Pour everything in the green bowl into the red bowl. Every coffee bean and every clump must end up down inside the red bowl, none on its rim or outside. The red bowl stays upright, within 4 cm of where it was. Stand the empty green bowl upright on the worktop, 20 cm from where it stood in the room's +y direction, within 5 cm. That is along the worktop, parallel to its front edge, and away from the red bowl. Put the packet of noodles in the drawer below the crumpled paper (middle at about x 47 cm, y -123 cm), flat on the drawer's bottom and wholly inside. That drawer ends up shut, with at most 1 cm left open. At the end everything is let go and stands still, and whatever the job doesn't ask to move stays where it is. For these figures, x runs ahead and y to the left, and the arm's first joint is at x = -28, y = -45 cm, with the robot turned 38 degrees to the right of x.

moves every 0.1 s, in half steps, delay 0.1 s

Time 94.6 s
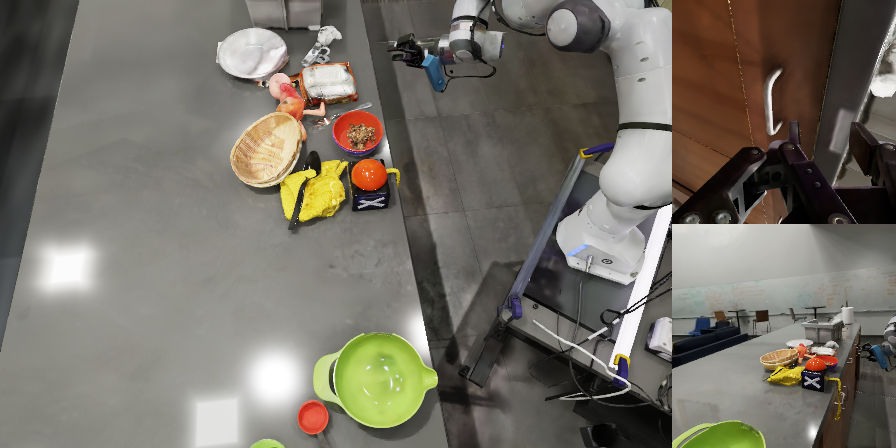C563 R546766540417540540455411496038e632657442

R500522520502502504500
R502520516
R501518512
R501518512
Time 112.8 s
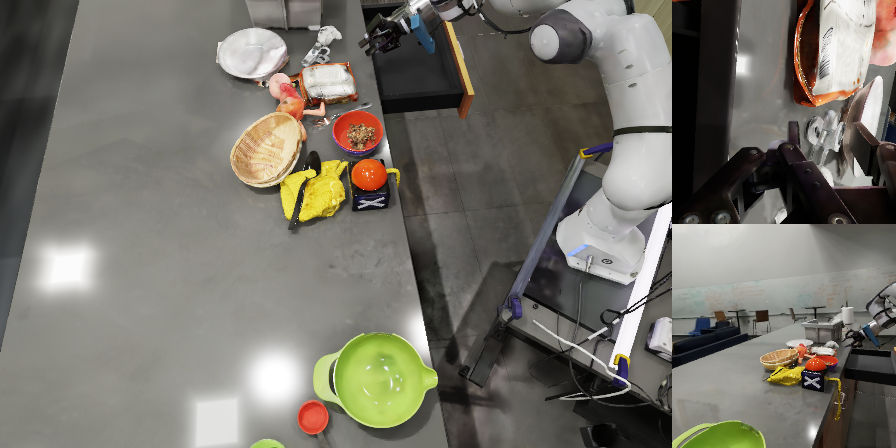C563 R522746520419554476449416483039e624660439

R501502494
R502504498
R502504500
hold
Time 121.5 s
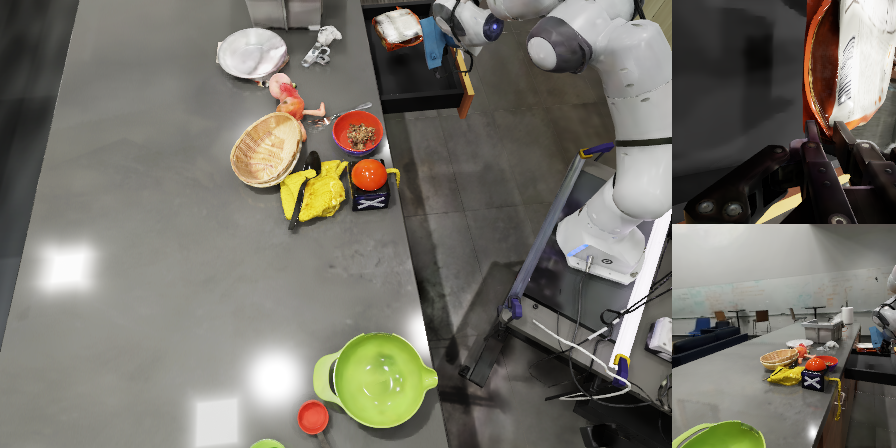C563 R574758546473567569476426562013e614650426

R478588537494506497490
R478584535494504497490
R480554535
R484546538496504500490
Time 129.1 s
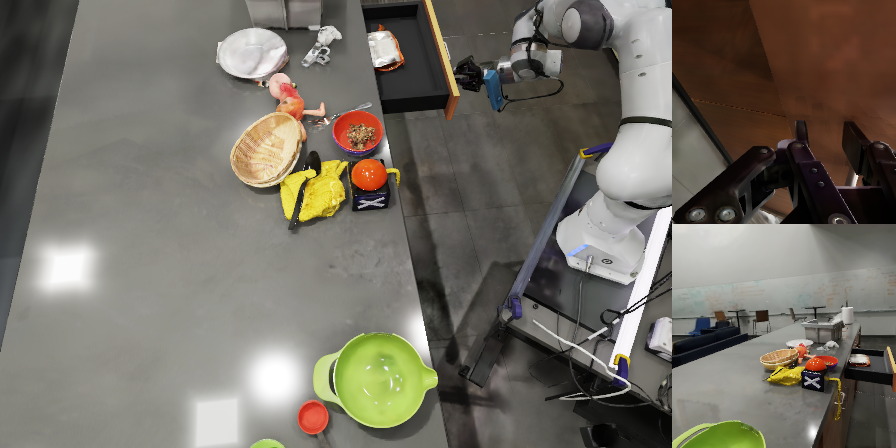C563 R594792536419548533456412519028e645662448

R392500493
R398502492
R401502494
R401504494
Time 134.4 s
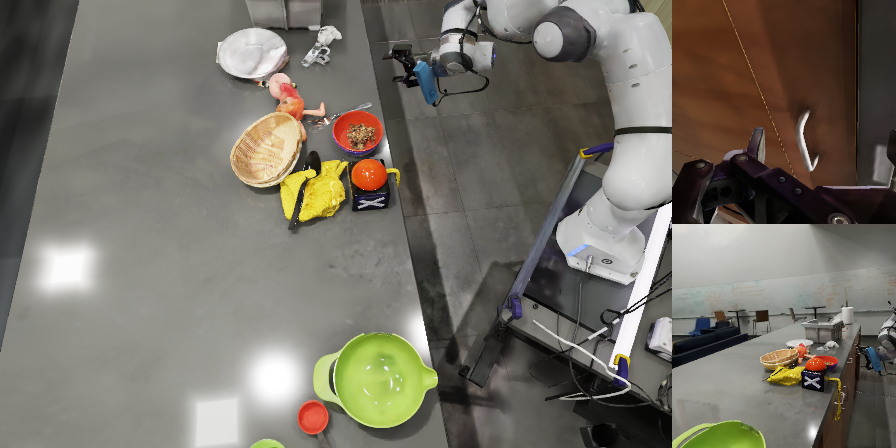C563 R542775530420547536457412519085e625657438

R528486479500494500500
R528486481
R524494481
R516502480
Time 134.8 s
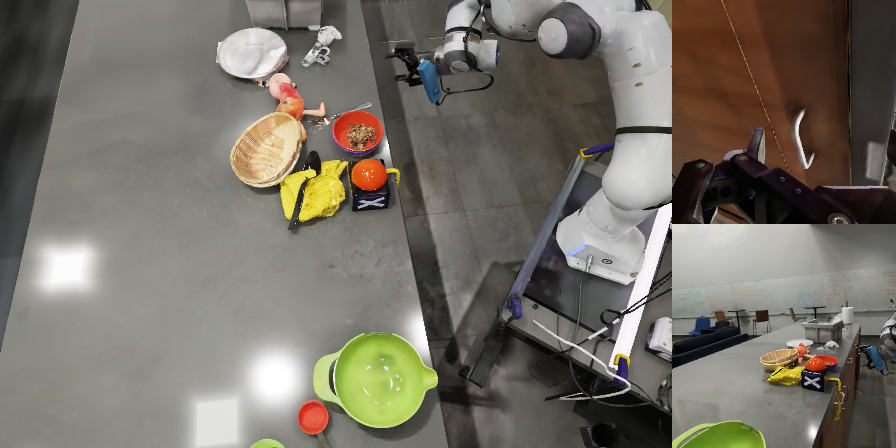C563 R544772530419546535457411517085e626655438

R506510483
R499512488
R496510497
R494506501
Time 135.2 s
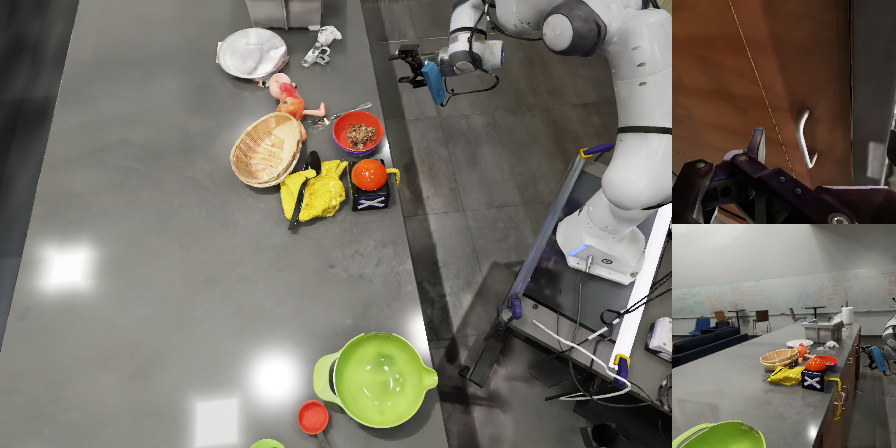C563 R546772527419547534457412518085e627653437

R495502505
R495502507
R497502506
R497502506
R497502506
R497504506
R499504506
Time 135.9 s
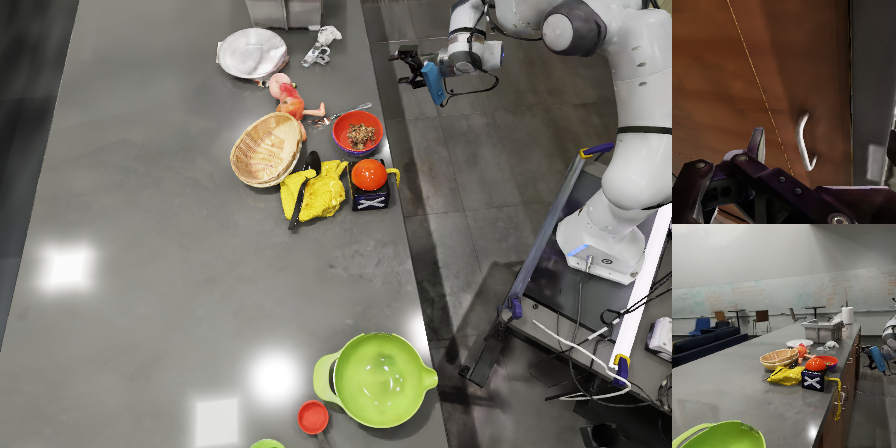C563 R546772527418547534457412518085e627653437

R498506504
R498508502
R500508502
R500508502
R500506502
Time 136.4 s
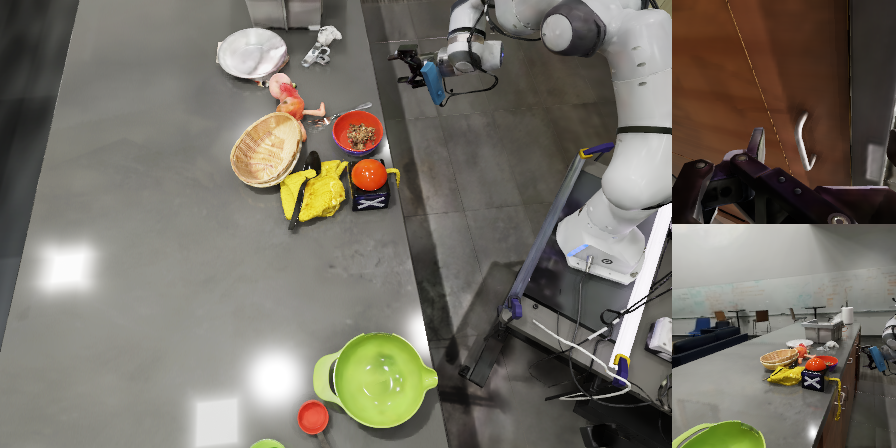C563 R545773527418547534457412518085e627653438

hold
hold
hold
hold
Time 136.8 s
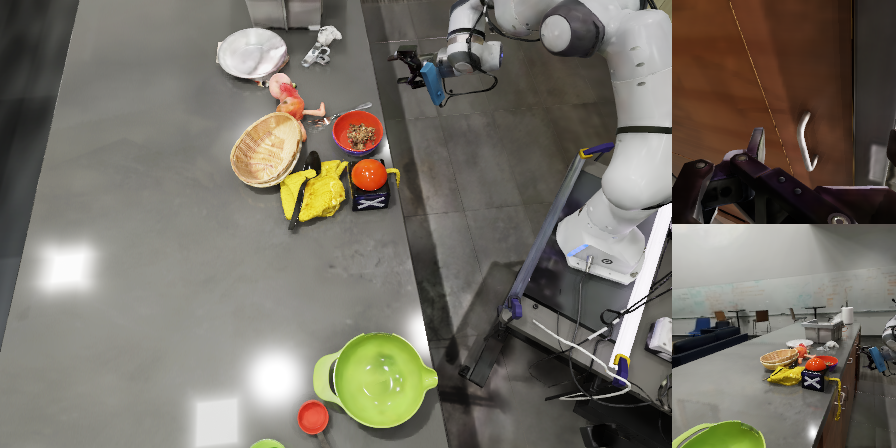C563 R545773527418547534457412518085e627654438

hold
hold
hold
hold
hold
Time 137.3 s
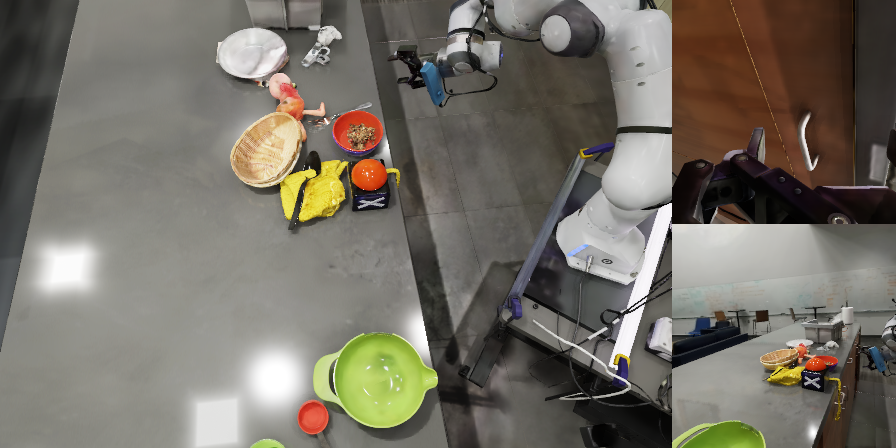C563 R545773527419547534456412518085e627654438

hold
hold
hold
hold
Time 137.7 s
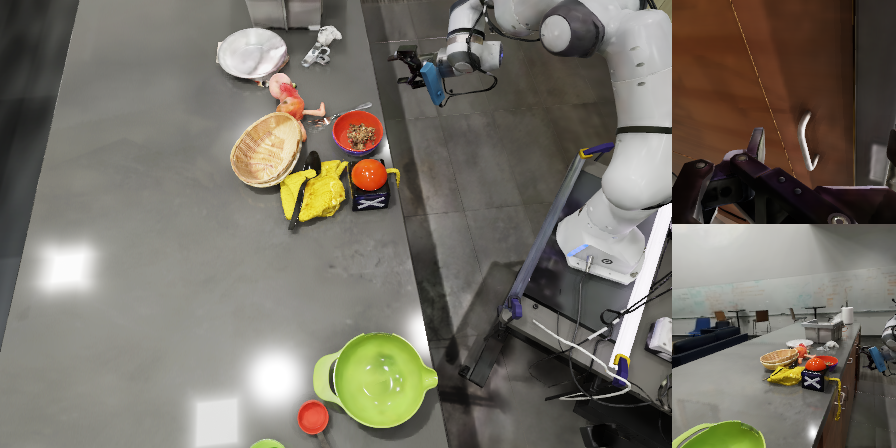C563 R545773527419547534456412518085e627654438

hold
hold
hold
hold
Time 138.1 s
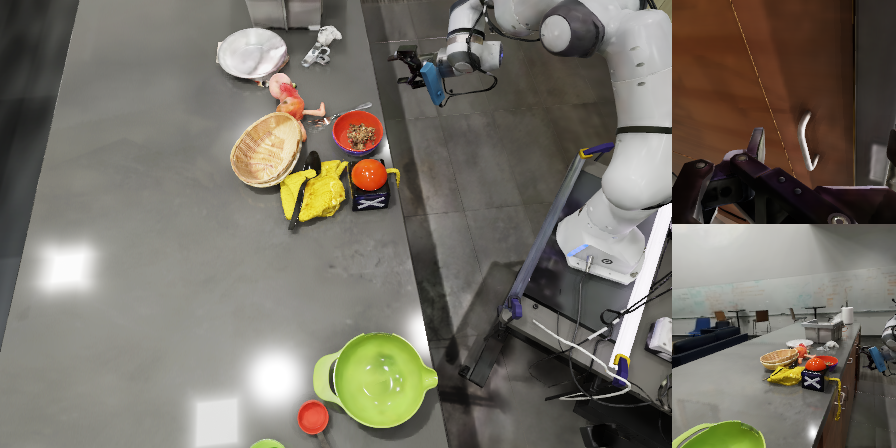C563 R545773527419547534456412518085e627654438

done
